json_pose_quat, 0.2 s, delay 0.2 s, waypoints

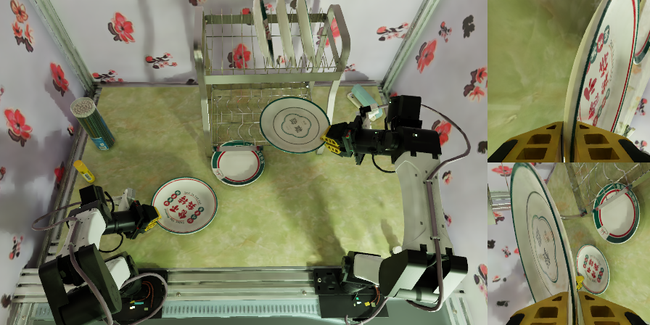R 283 -211 300, 43 76 -49, -25 -42 -87, 5. L 177 244 55, 36 -67 -65, 37 -54 76, 7. Camera -171 0 951, 51 -1 -86, -1 -100 1
{"right": {"position": [0.283, -0.211, 0.300], "rotation": [0.490, -0.832, 0.226, -0.127], "gripper": 0.005}, "left": {"position": [0.177, 0.244, 0.055], "rotation": [0.410, 0.872, 0.252, 0.089], "gripper": 0.007}}

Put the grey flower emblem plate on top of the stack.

{"right": {"rotation": [0.490, -0.832, 0.228, -0.126], "gripper": 0.000}, "left": {"position": [0.187, 0.240, 0.059], "rotation": [0.436, 0.860, 0.237, 0.117], "gripper": 0.000}}
